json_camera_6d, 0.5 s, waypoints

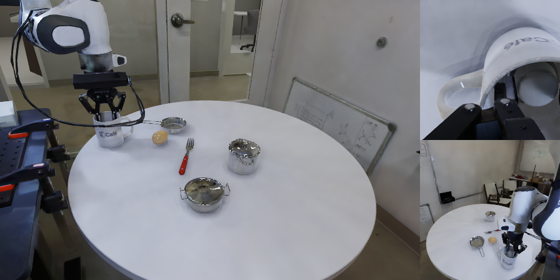R -329 -61 799, -5 86 51, -94 13 -30, 35. Camera 464, 5 -85 -52
{"arm": {"position": [-0.329, -0.061, 0.799], "rotation": [0.326, 0.495, -0.805, -0.944, 0.127, -0.304], "gripper": 0.035}}

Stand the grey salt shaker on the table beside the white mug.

{"arm": {"position": [-0.329, -0.049, 0.812], "rotation": [0.306, 0.504, -0.808, -0.951, 0.114, -0.288], "gripper": 0.036}}
